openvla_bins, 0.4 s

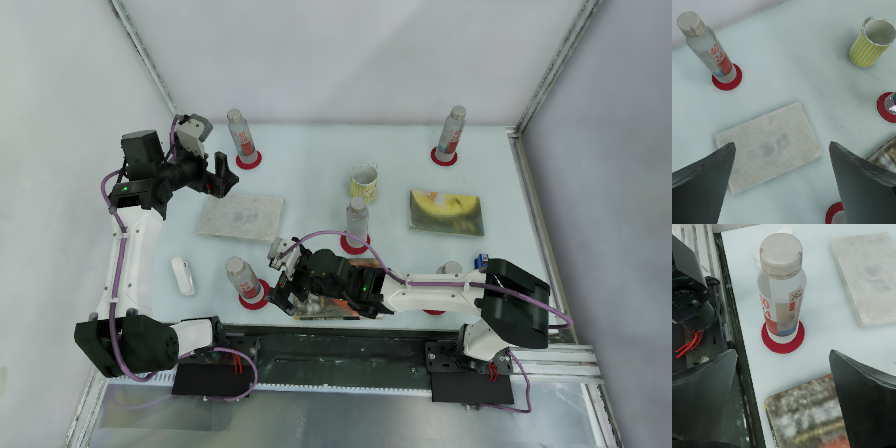R -133 126 826, -89 -8 45, 31 -83 47, 86. L -270 -125 845, 45 -44 78, 87 42 -27, 87. Camera 950, -3 -50 -86

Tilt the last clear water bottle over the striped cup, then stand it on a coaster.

128 127 128 128 128 128 254 128 128 128 128 128 128 255
